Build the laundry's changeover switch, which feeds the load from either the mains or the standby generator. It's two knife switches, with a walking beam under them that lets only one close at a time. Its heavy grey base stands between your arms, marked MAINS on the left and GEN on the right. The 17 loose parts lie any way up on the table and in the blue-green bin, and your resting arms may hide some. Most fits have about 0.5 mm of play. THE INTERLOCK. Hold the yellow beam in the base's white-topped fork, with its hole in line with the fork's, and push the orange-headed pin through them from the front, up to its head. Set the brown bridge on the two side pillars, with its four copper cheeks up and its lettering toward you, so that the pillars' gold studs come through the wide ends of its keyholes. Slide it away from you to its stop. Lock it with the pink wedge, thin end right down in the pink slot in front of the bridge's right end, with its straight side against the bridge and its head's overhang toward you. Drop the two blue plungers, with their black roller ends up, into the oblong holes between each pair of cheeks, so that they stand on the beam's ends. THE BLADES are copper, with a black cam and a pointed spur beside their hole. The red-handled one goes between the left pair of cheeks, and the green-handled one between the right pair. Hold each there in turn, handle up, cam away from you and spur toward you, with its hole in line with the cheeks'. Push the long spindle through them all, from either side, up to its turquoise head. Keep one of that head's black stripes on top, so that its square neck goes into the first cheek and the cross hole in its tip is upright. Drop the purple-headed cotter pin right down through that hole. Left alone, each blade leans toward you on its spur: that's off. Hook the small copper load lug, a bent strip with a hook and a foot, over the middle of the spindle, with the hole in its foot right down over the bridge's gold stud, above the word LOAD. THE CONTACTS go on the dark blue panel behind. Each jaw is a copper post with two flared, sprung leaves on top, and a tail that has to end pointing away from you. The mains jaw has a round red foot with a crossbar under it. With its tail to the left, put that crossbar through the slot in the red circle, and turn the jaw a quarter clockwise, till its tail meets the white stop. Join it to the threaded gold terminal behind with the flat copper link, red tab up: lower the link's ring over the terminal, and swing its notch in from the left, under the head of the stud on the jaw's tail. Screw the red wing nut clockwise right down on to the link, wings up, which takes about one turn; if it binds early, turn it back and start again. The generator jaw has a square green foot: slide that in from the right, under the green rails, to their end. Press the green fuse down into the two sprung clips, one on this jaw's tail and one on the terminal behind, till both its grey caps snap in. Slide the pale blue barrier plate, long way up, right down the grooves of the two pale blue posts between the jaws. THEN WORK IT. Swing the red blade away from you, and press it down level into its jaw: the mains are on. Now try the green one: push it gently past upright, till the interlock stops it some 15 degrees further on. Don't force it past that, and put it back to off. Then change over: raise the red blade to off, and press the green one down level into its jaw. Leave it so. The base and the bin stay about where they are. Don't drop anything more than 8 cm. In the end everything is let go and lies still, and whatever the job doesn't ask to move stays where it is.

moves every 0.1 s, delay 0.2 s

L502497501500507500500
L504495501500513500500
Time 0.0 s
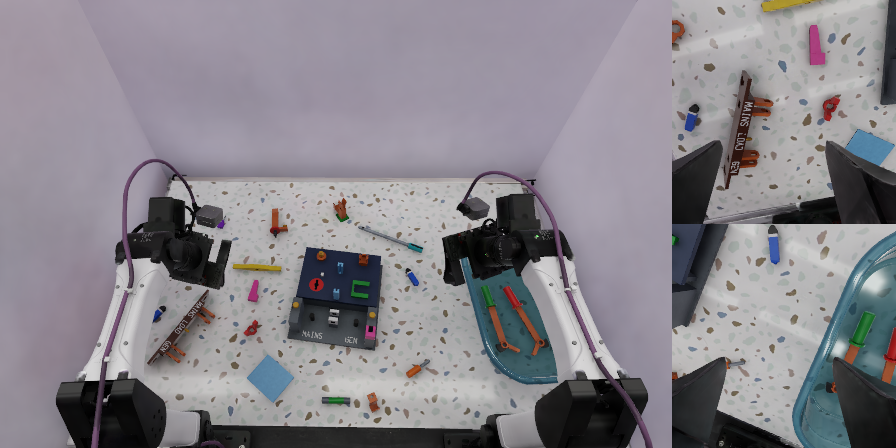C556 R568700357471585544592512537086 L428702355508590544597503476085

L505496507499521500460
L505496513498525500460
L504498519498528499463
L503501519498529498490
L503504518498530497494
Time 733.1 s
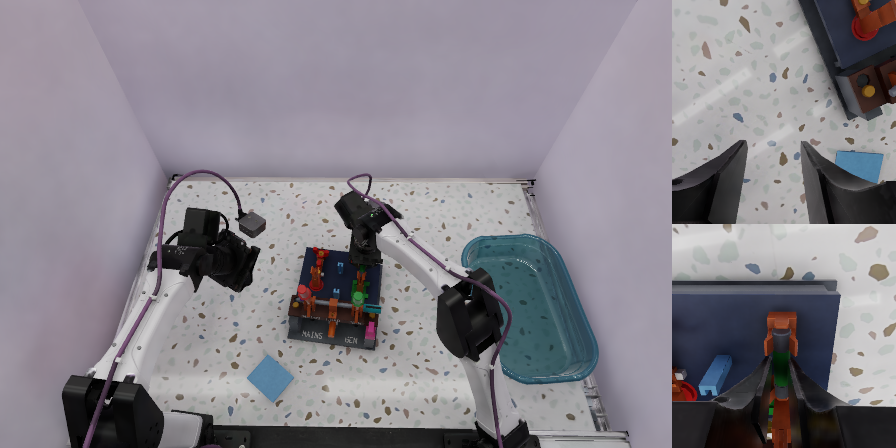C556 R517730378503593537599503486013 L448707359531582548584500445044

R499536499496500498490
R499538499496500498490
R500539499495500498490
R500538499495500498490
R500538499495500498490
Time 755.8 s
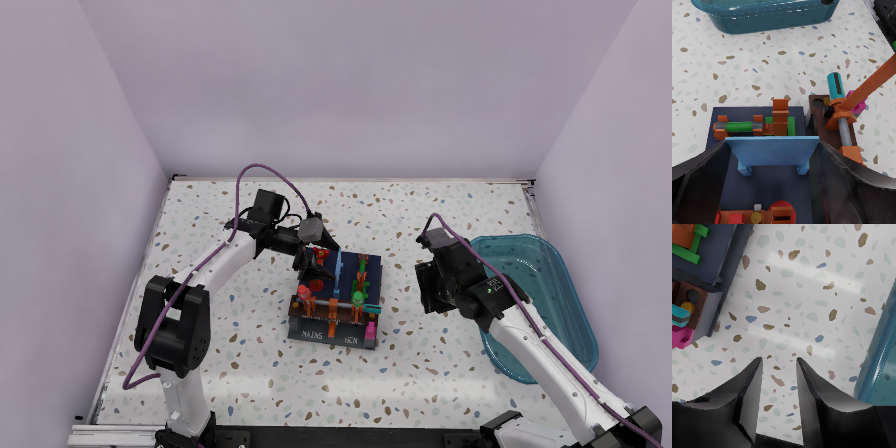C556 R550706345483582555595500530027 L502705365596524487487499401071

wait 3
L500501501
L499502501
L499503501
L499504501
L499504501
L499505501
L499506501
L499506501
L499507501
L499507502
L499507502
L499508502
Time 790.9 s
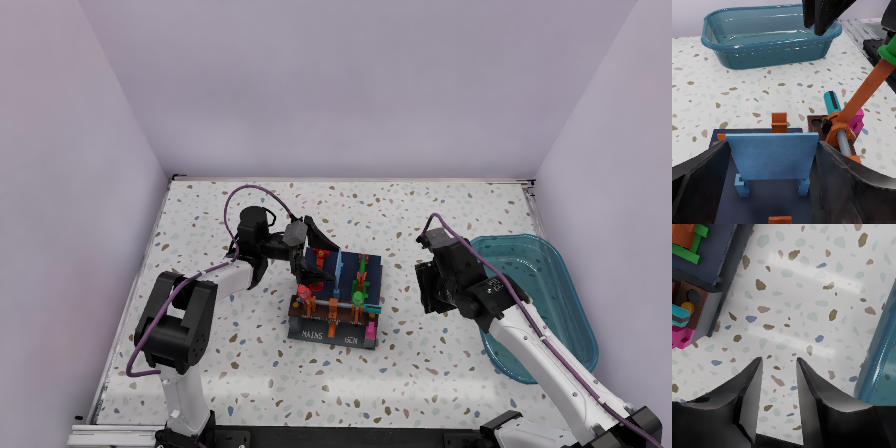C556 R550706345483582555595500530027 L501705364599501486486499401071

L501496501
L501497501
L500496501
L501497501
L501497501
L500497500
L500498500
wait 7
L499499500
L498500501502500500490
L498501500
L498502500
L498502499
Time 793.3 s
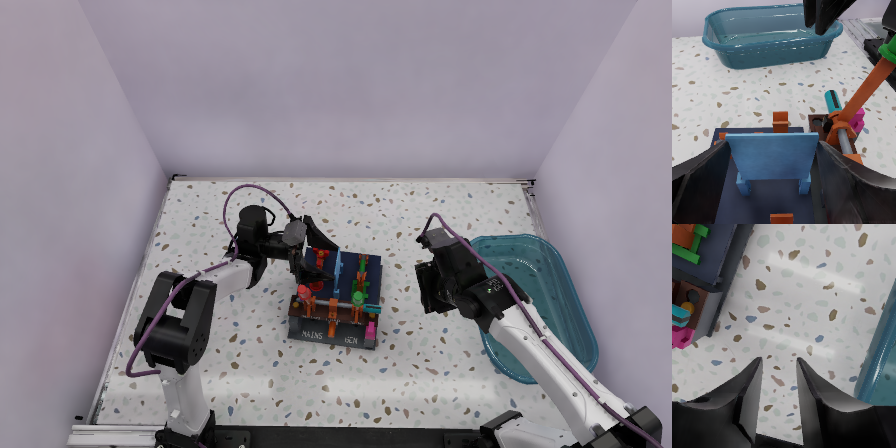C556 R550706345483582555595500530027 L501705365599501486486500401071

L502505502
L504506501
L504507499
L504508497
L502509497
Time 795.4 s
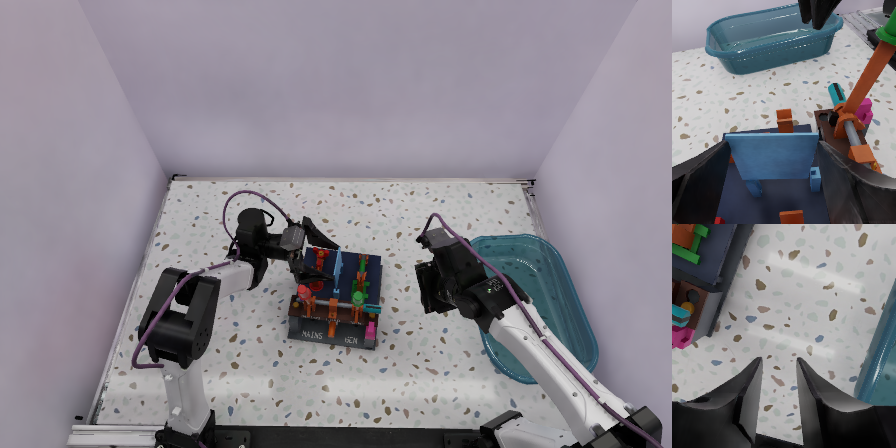C556 R550706345483582555595500530027 L501706365598500483483512402071

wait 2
L501498503496498501490
L502495505493497502490
L503493508490496503490
L504491509488495504490
L503493506490496504490
L502496503493497503490
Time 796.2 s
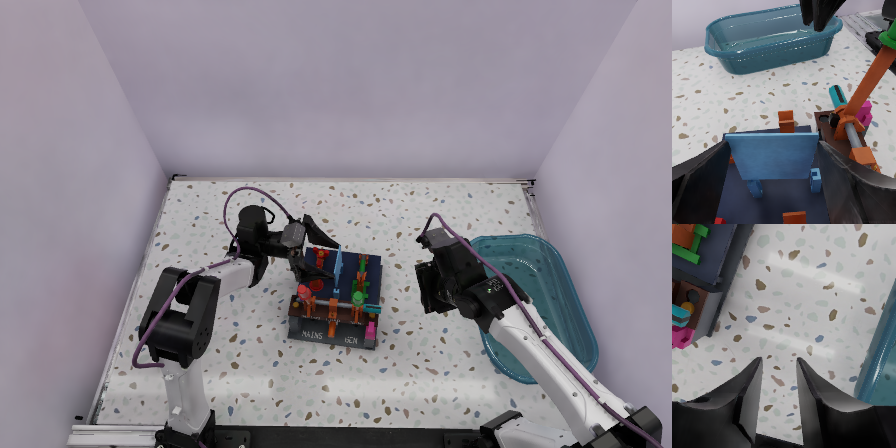C556 R550706345483582555595500530027 L501705367599500484484506401071

L501500498496498502490
L501502496
L502502494
L502502492
L501504491
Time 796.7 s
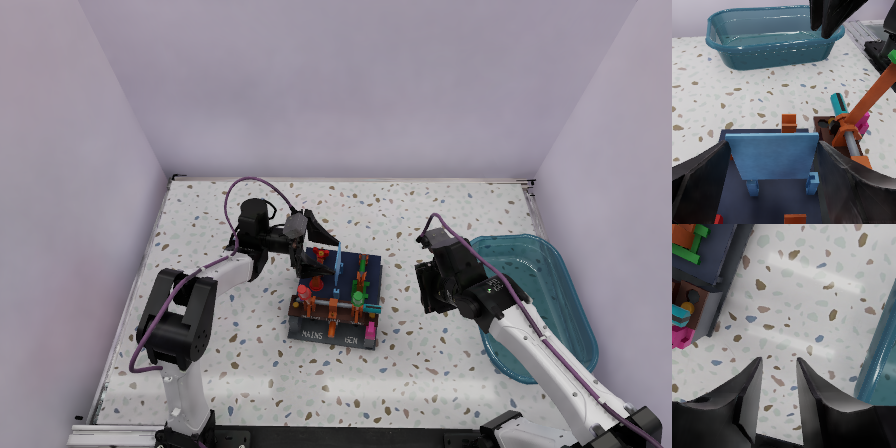C556 R550706345483582555595500530027 L501704368599502486486498401071

L500506490
L501506492
L501504494
L502502496
L502502497
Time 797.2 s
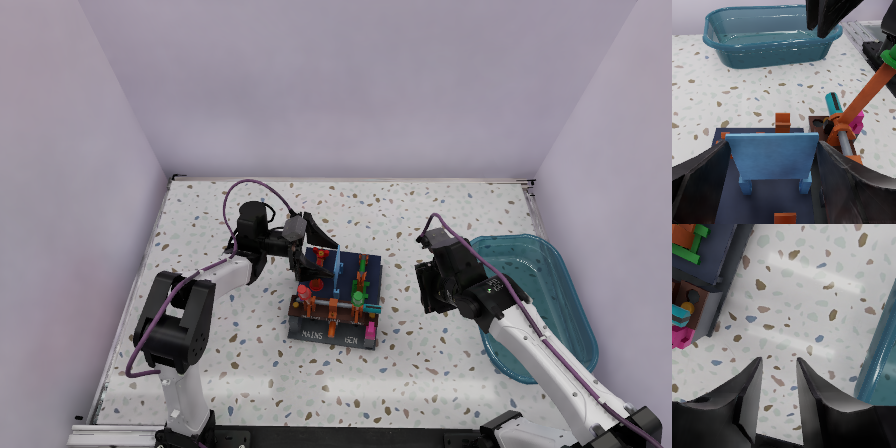C556 R550706345483582555595500530027 L501704366599502486486497401071

L502502497
L502502497
L502502497
L502501498
L502500499
hold
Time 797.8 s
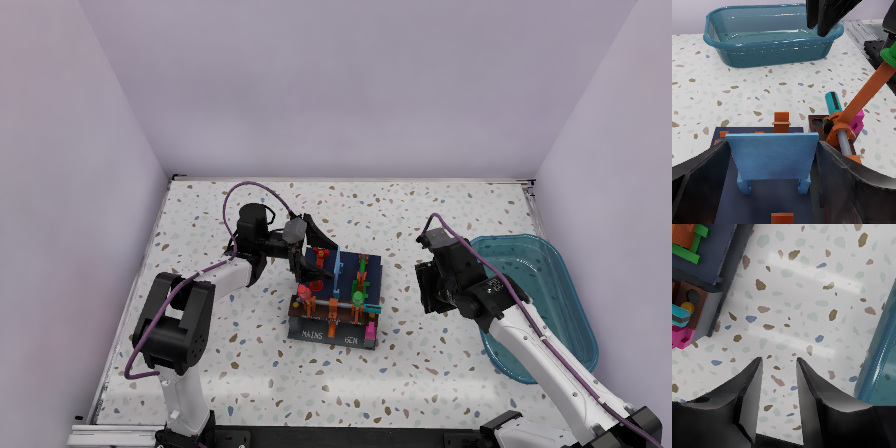C556 R550706345483582555595500530027 L501705365599502487487498401071

hold
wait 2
L500500498
L500500497500501499490
L500500497
L501499498
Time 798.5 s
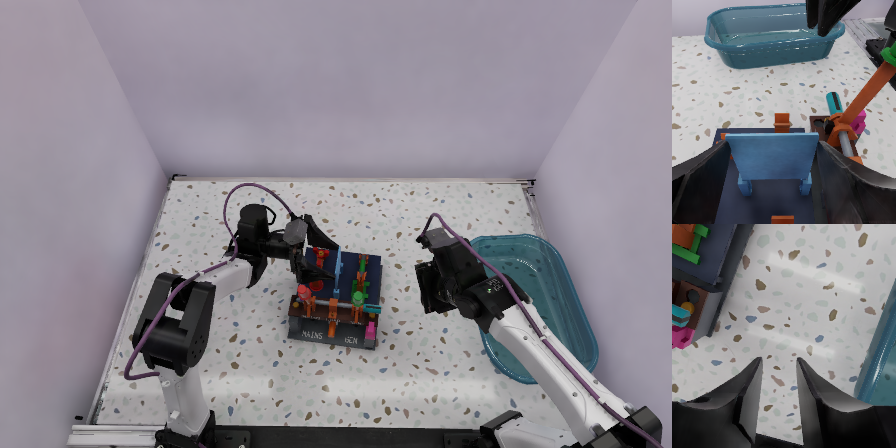C556 R550706345483582555595500530027 L501705365599502487487500401071

hold
L501501498497501500490
L500501498496501500490
L500502498497501501490
L500503498497501501490
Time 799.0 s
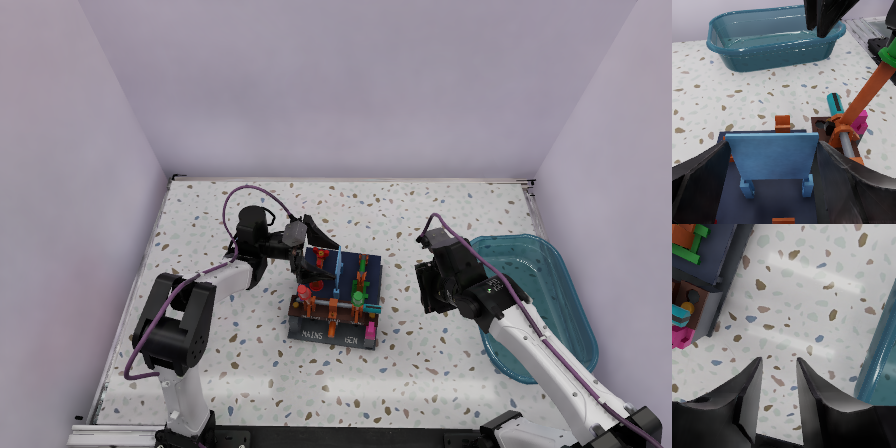C556 R550706345483582555595500530027 L501704365599501487487503401071

L500503499
L500502499
hold
hold
hold
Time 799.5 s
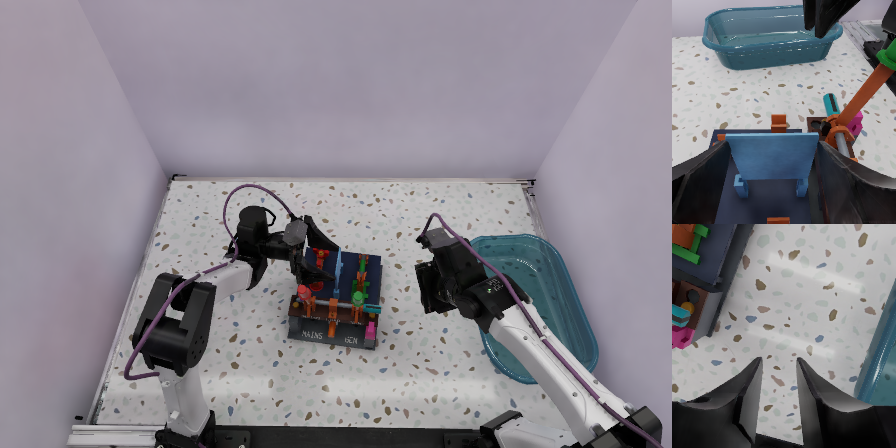C556 R550706345483582555595500530027 L501705364599502487487498401071

hold
L500498502
L500498502
L500498502
L500498502
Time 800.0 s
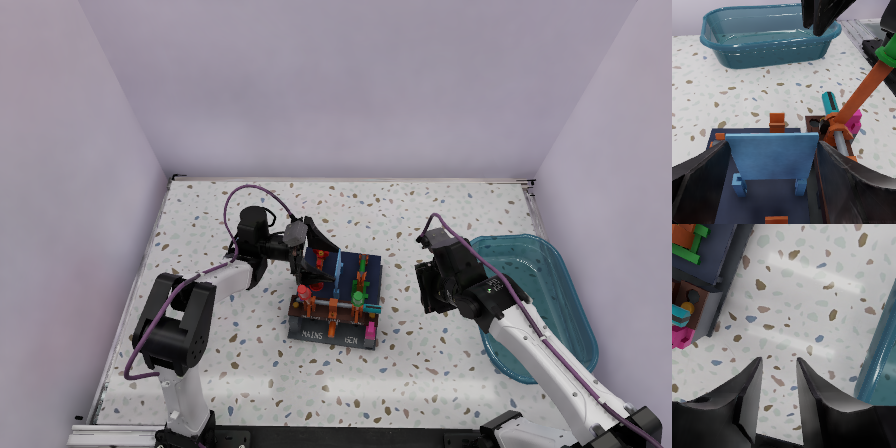C556 R550706345483582555595500530027 L501705364599502486486499401071

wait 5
L499501501
L499502501
L499503500
L500503500
L499504500
L498505499
L497506501
L496506501
L498507502
L500508503
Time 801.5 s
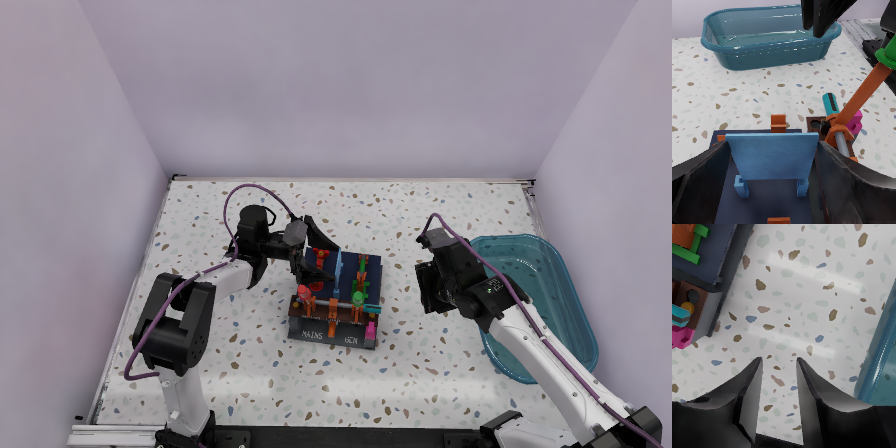C556 R550706345483582555595500530027 L501704364599502486486500401071

L501508503
L503509503
L503509501
L502509500
L500509499
L499511498
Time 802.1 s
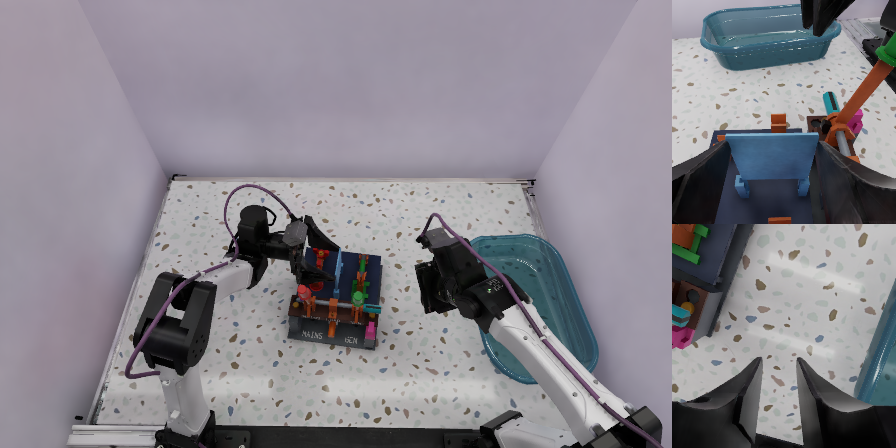C556 R550706345483582555595500530027 L501705364599501486486501401071

L497512498
L496513499
L496516499
L498519498
L498521498
L499524498
L499525498497499500490
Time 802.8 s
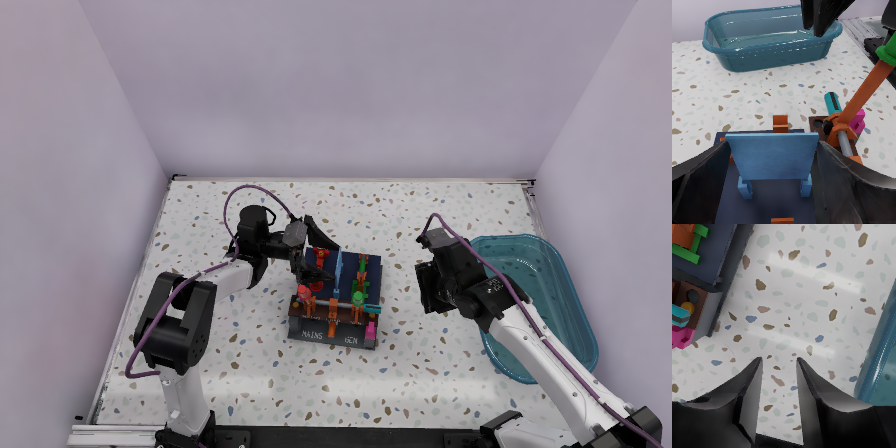C556 R550706345483582555595500530027 L501705365599501486485503401071

L499525498
L499527499496499501490
L500500500500500500490
L500500500500500500490
hold
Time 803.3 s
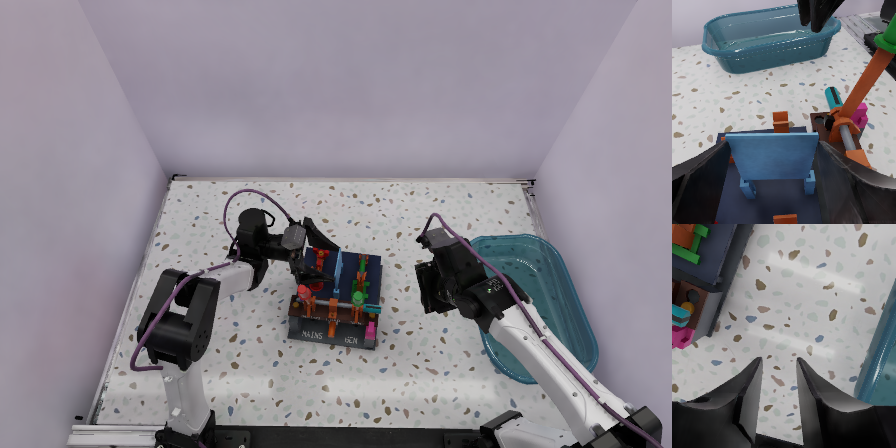C556 R550706345483582555595500530027 L501706364599500484484507402071

hold
L501503504495497502490
L502504506491495503490
L502505506491495503490
L502507504492496503490
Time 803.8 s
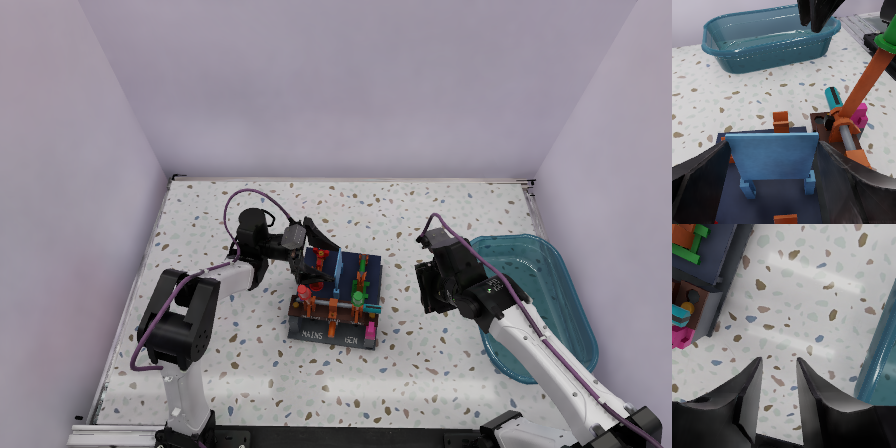C556 R550706345483582555595500530027 L501706365599500484484505401071

L501509503494496502490
L501511503495496502490
L501513502495496502490
L501515502495496502490
L501517502495496502490
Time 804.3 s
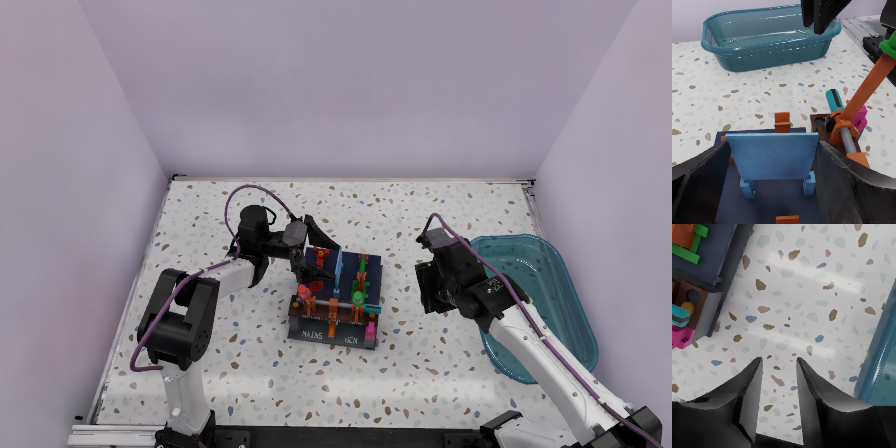C556 R550706345483582555595500530027 L501706365599501484484503401071

L501519502495496502490
L501521502495496502490
L501522502495496502490
L500524502495496502490
L500526501495497502490
L500528501494497502490
L500530501494497502490
L500531500493497502490
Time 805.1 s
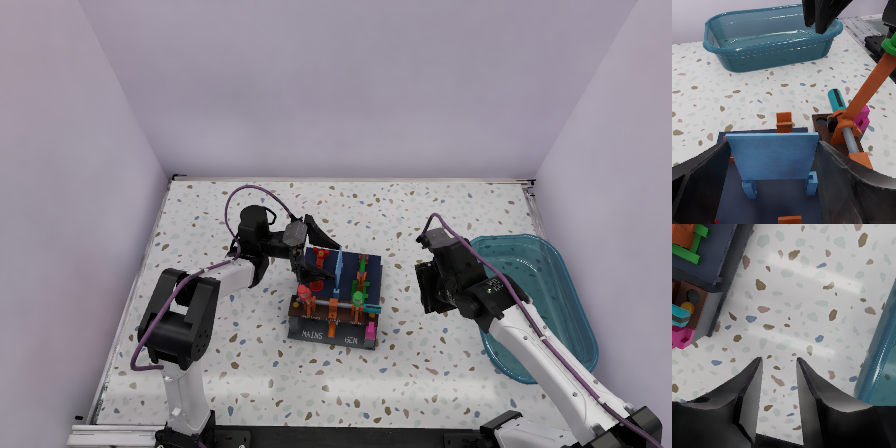C556 R550706345483582555595500530027 L502706366599500484484504401071

L500533500492496503490
L500534500491496503490
L500536500490495504490
L500538499489495504490
L500540499489495504490
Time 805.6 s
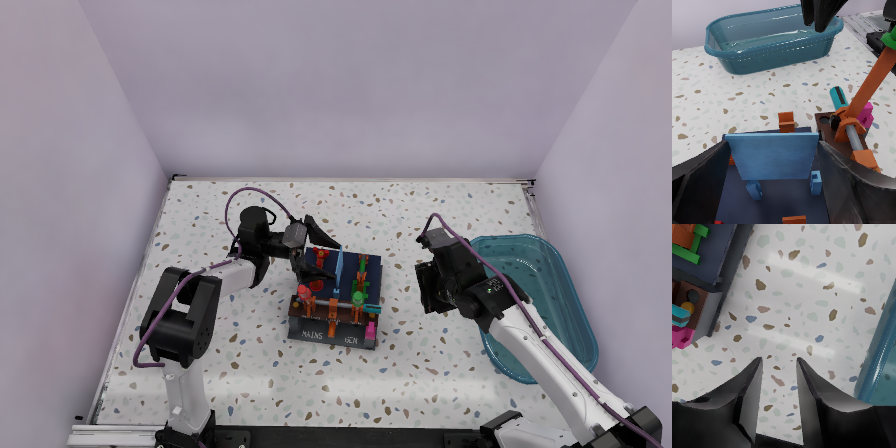C556 R550706345483582555595500530027 L502706366599500483483509402071

L499541499488495504490
L499543500488495504490
L499545500487495504490
L500500500500500500490
L500500500500500500490
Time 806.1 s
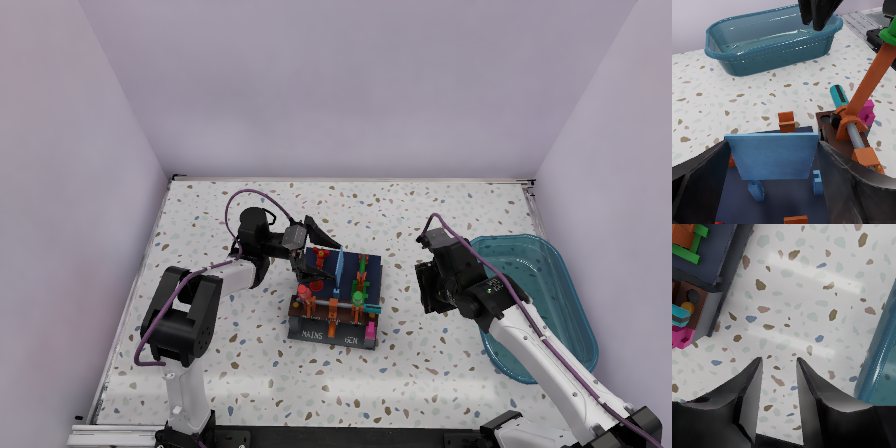C556 R550706345483582555595500530027 L502706366598499482482512402071

hold
hold
hold
L501502502495497502490
L501503503492495504490
L502504504488493505490
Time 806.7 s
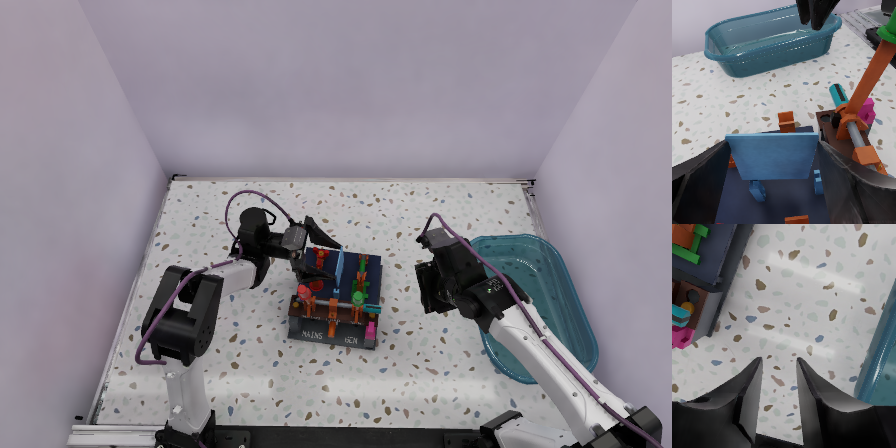C556 R550706345483582555595500530027 L502706366598499481481513403071

L502505504486491506490
L500507502488493504490
L499510501491495502490
L498512501492497501490
L498514501491497500490
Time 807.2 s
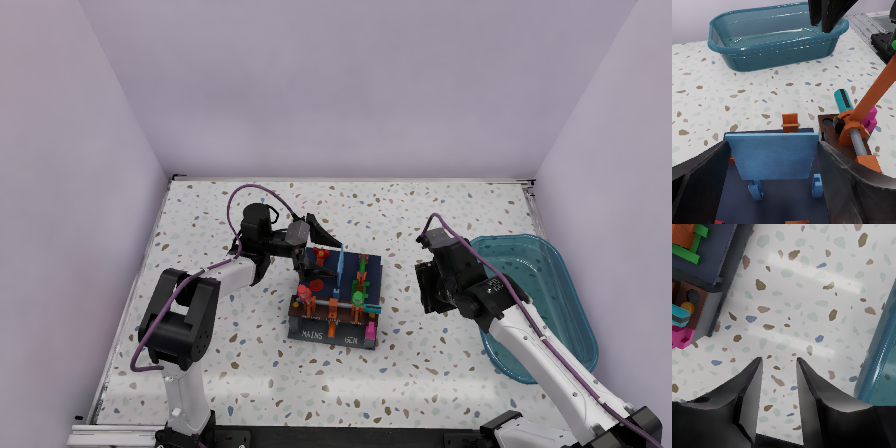C556 R550706345483582555595500530027 L503706367599502486486505401071

L498517501492498501490
L500520500492498502490
L500520499494498503490
L501522498494498504490
L499524498495498504490
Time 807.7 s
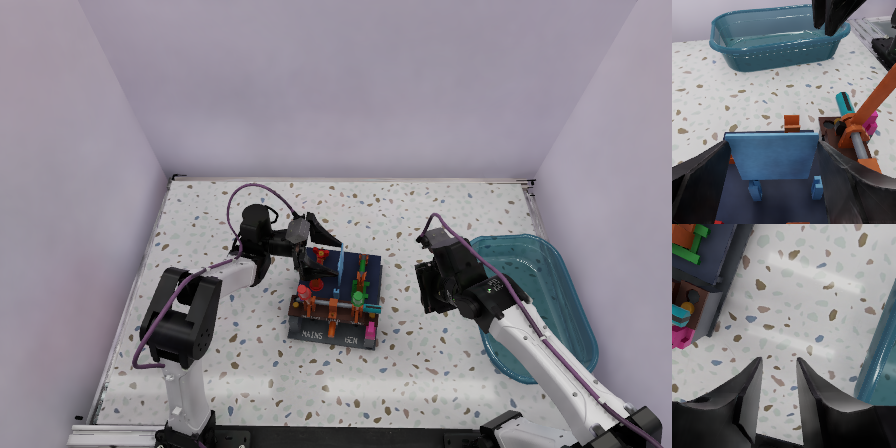C556 R550706345483582555595500530027 L503706367599501487487503401071

L498525498495497503490
L497527499494497502490
L497529499492496501490
L497530500491496501490
L498532501489497501490
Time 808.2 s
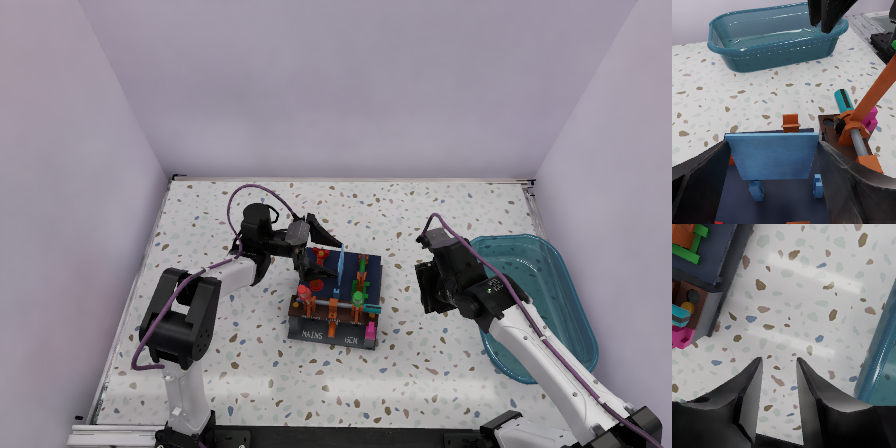C556 R550706345483582555595500530027 L503706367599501485485507401071

L499534501487497503490
L500535501487497505490
L499536500487496506490
L499530499491496505490
L498524499496497503490
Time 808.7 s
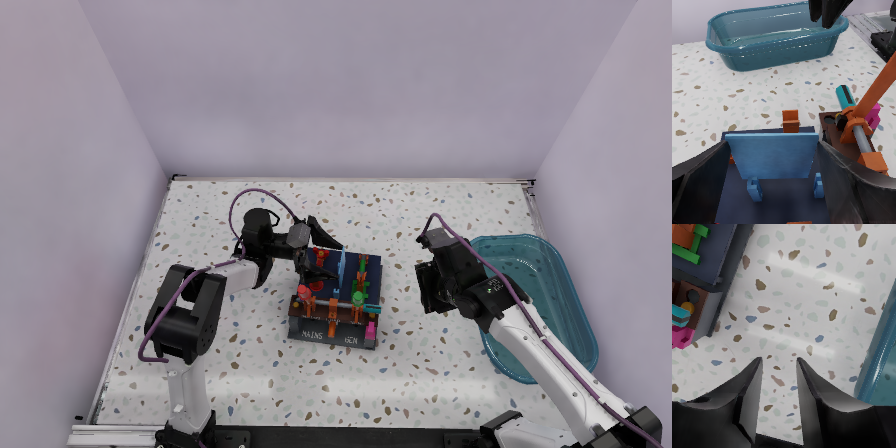C556 R550706345483582555595500530027 L503710367599501485485502401072

L497522499498497501490
L496522499497498500490
L495523499496498499490
L496522501494498500490
L496519501494498500490
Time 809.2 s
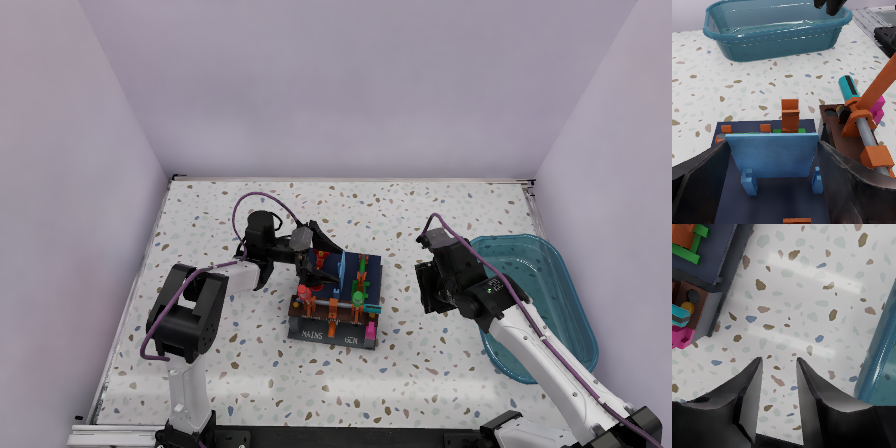C556 R550706345483582555595500530027 L504714367599502487487502401072

L496516501495498502490
L497517501495498503490
L497517500495498503490
L497517500495498503490
L496517499496498502490
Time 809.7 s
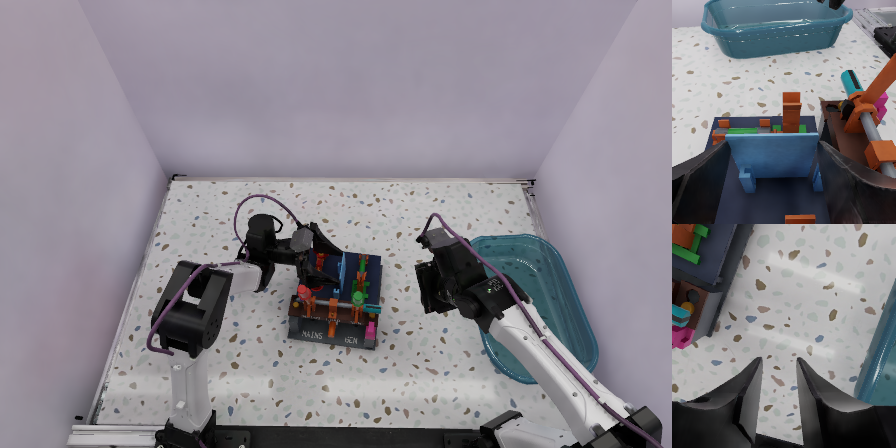C556 R550706345483582555595500530027 L504715367599502486486500401071

L496517499496498502490
L496517499496497502490
L496517499496497502490
L496517499495497502490
L496517499496498502490
L497510499496498502490
L497504499496498502490
L497497499496498502490
L498491500497498501490
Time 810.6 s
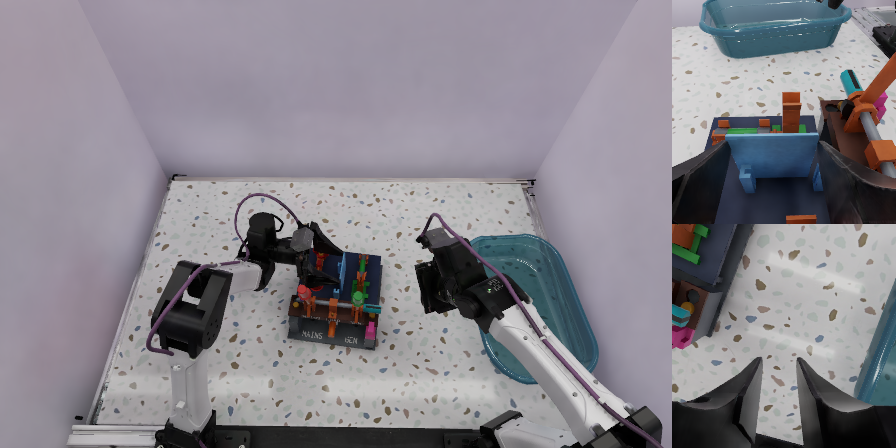C556 R550706345483582555595500530027 L504715367599502486486500401071

L498484500497498501490
L499478501
L499472501499499500490
L499466502
L500463502503499499490
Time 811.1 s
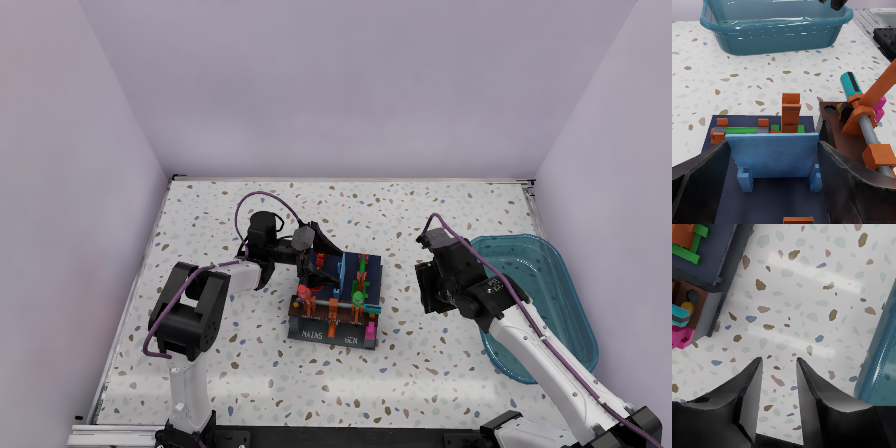C556 R550706345483582555595500530027 L504714367599503487487496401071

L500462502503500498490
L498470501501500499490
L496477500498500500490
L494483498495500501490
L493484498495499501490
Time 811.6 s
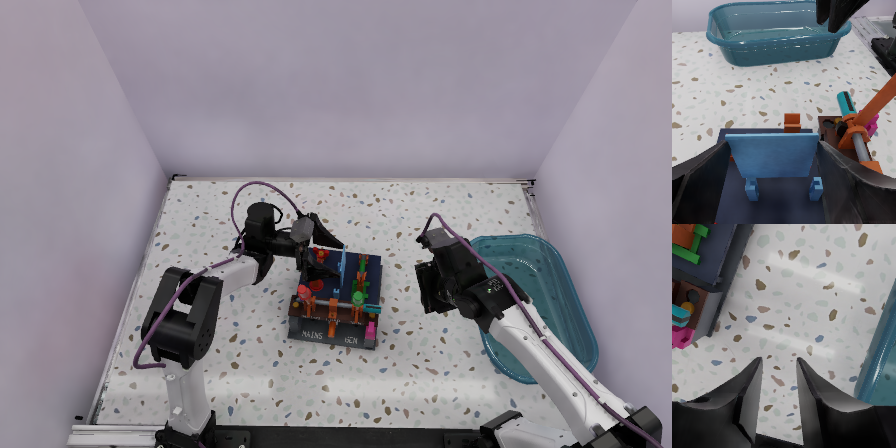C556 R550706345483582555595500530027 L504707368599503487488497401071

L492483499496499501490
L491483499495499501490
L491486500497499501490
L492489501
L492491501
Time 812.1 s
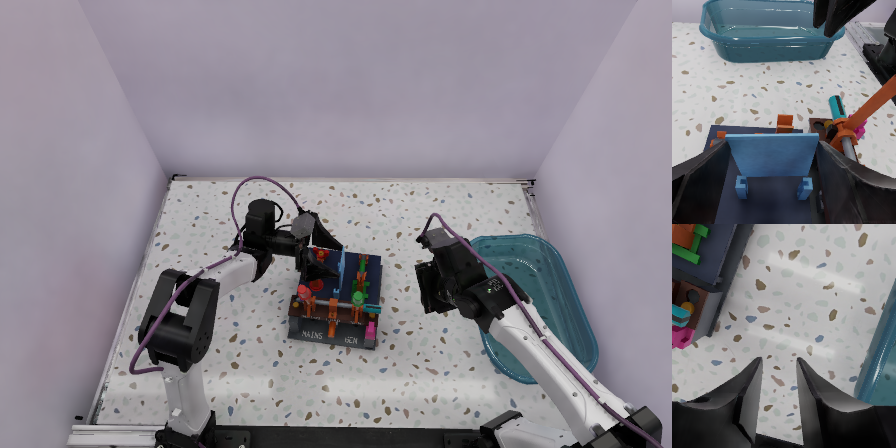C556 R550706345483582555595500530027 L504706367599505487488489401071

L492493502
L492493501
L492493502
L492493502
L492492502
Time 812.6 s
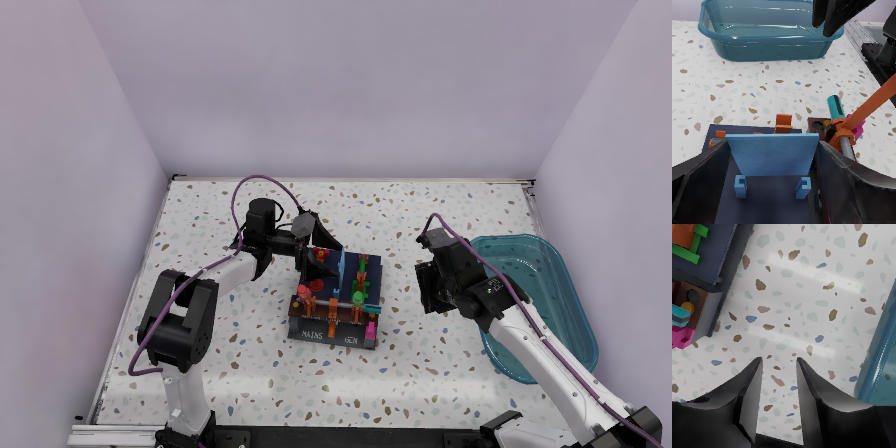C556 R550706345483582555595500530027 L503706366599505487487489401071

L492492502
L492492502
L492493502
L493493501
L495493501
L497494501
L500497500
L505501498
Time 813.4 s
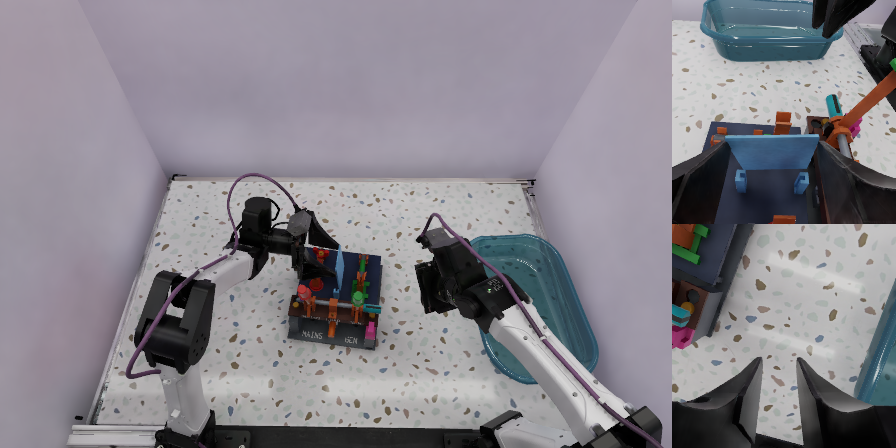C556 R550706345483582555595500530027 L500704368599505489489489401072

L509504495
L508504496
L508503496
L505503498
L502504500
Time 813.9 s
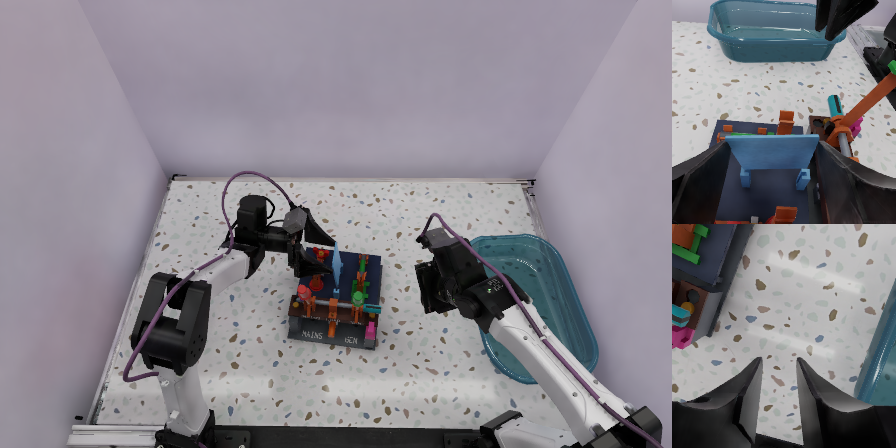C556 R550706345483582555595500530027 L500703367599505489489489401072

L500504502
L500504502
L499504501
L499504501
L499504501
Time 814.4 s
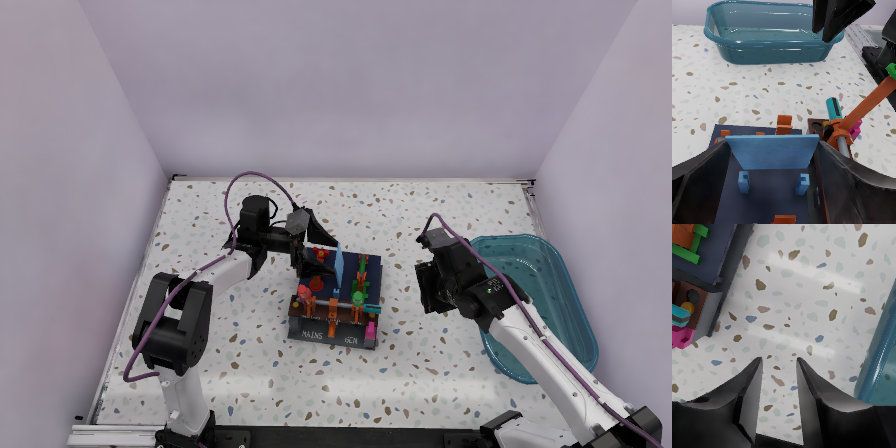C556 R550706345483582555595500530027 L501703367599504488489490401071

L499504501
L500504500
L500504500
L500504500
L500503500
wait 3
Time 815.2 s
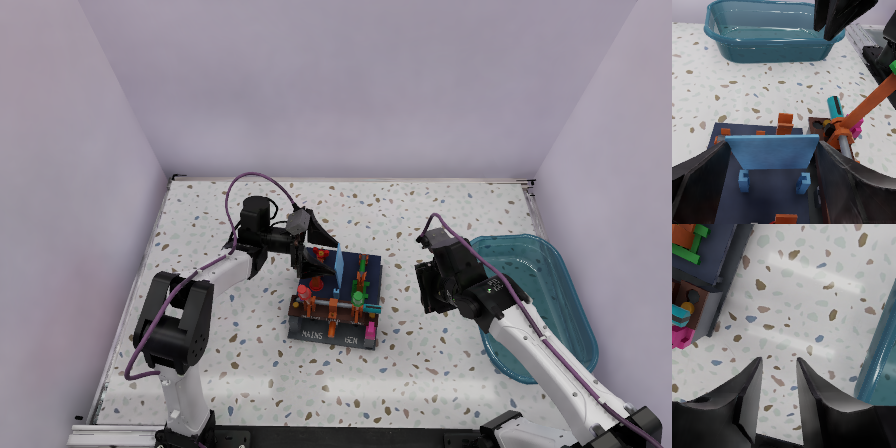C556 R550706345483582555595500530027 L501704367599505488489489401072

hold
L500499499500501502490
L500499499500501503490
L501498499501502505490
L501497499501501506490
L501497498501502507490
L502497496501502507490
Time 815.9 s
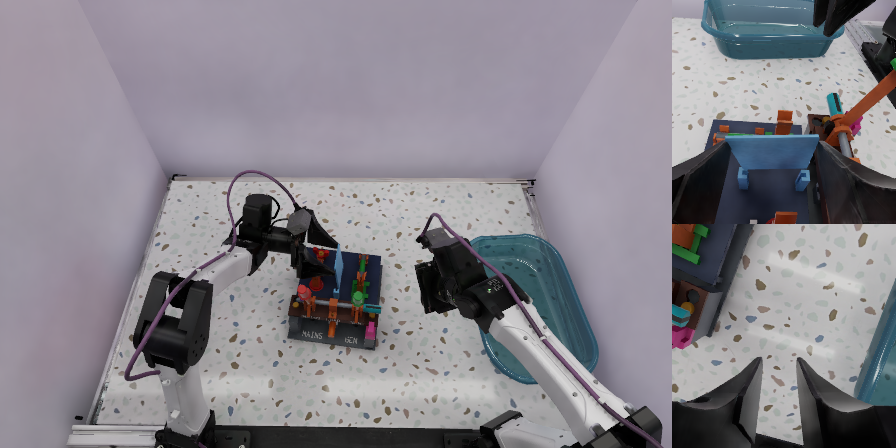C556 R550706345483582555595500530027 L501704368599508488489489401071

L502497495501503507490
L502499494501503507490
L501502494500503505490
L501503495500502503490
L501501496
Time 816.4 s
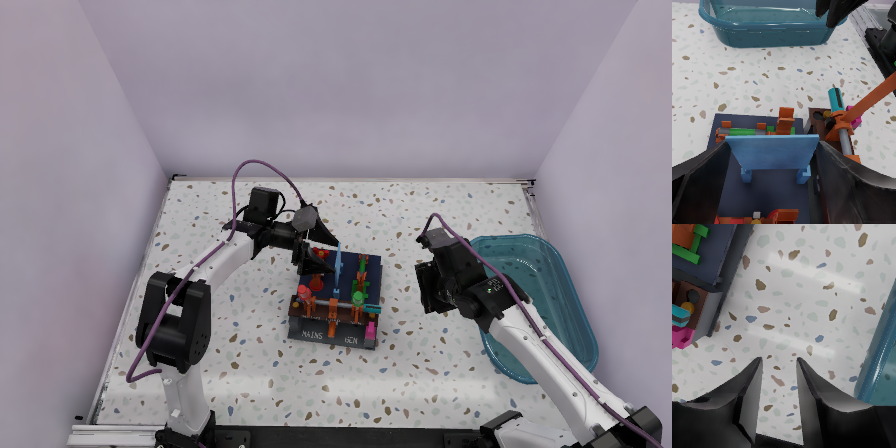C556 R550706345483582555595500530027 L501704368598517486488489401071

L501499497
L501499498
L501498498
L501498498
L502498498
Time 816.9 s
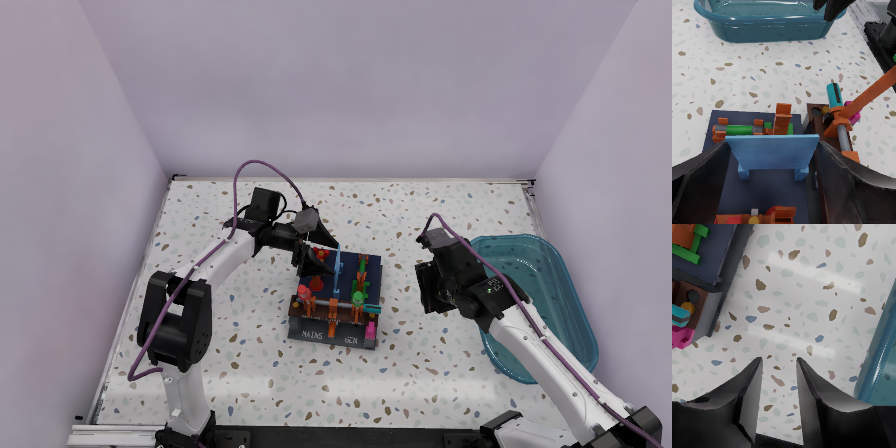C556 R550706345483582555595500530027 L501705367597517486487490401071

L502498499
L501499499
hold
L501498501
L501497502
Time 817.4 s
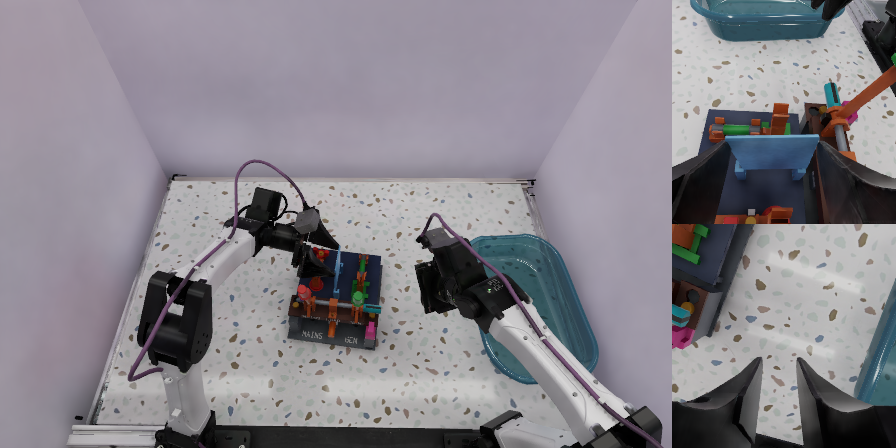C556 R550706345483582555595500530027 L501705366597518485487488402071

L501496502
L501496502
L501496502
L500497502
L500497501
L500498500
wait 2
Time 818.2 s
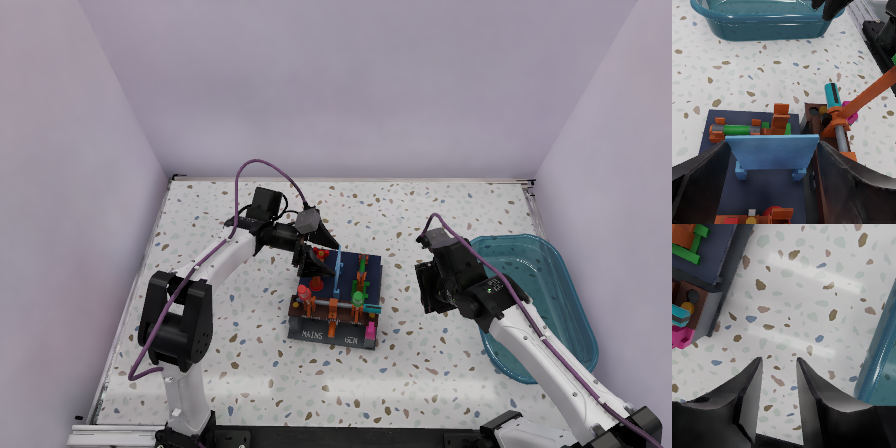C556 R550706345483582555595500530027 L501705366597518485487489402071

L500500500
L500501500
L501502501
L501503500
L501504498
L500506497497501500490
L500507497496501500490
L500508496495501500490
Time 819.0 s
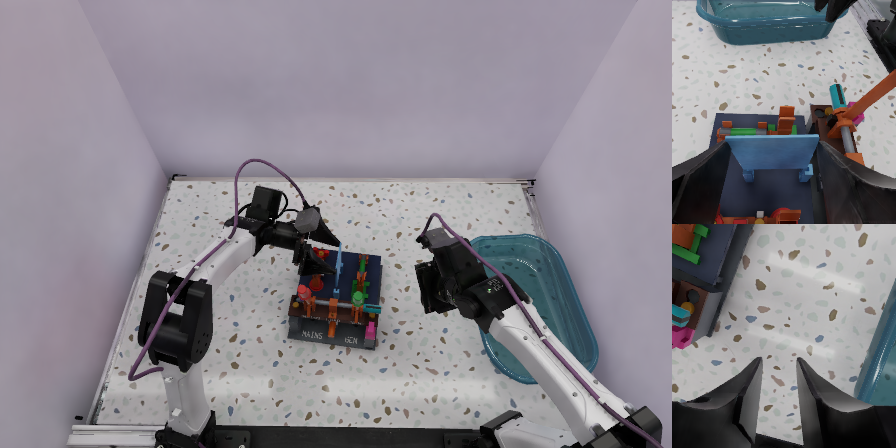C556 R550706345483582555595500530027 L502704368597518486487493401071

L500507496496501500490
L500506497496500500490
L500506497496500500490
L500506496496500500490
L499507495495501501490
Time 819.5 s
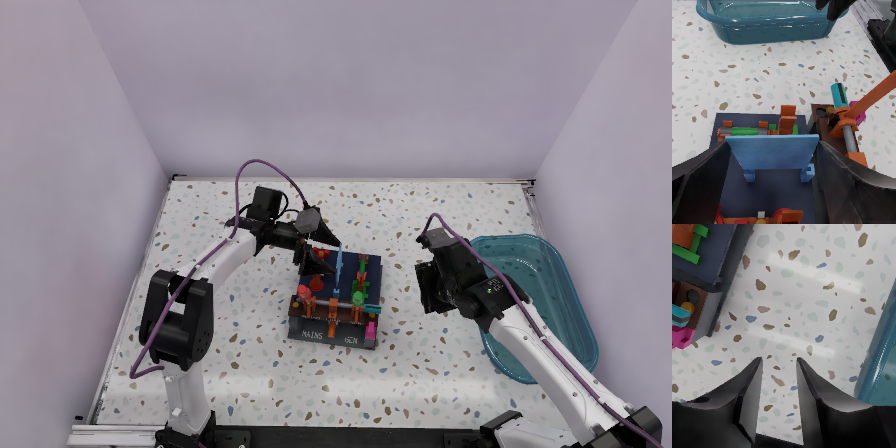C556 R550706345483582555595500530027 L502704368597517486487493401071

L499508494494501501490
L499508493494501501490
L499506494495501501490
L499506495496500501490
L499505495496500501490
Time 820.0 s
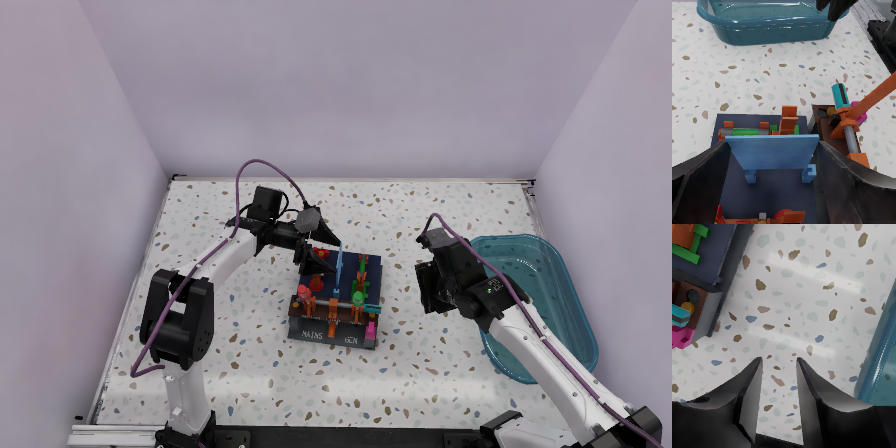C556 R550706345483582555595500530027 L502705368597517485486492401071

L499506496496500501490
L499506497497500501490
L499506497497500501490
L499505498
L499505499
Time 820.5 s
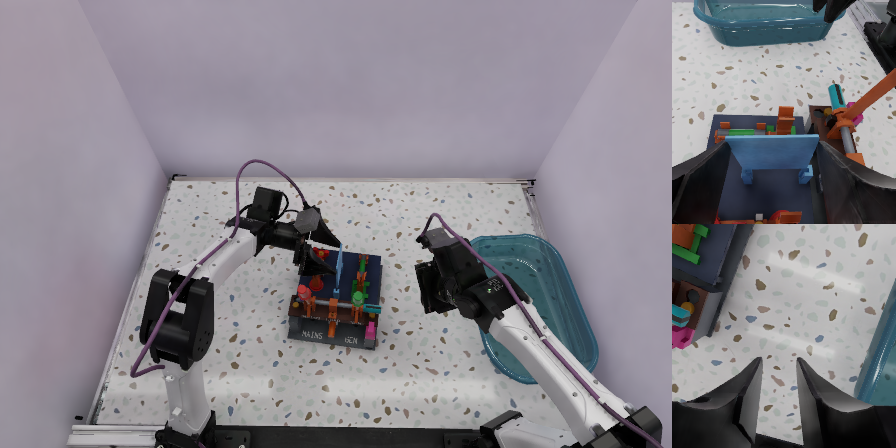C556 R550706345483582555595500530027 L502705367597516484485491401071

L499505499
L499505499
L499505500
L500505500
L500500500500500500490
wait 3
L501499499499499501490
L501497499499499502490
L500497497497499502490
L499497496495499503490
L499498496494499503490
L498499496493499503490
L499501497493498503490
L499503498493498503490
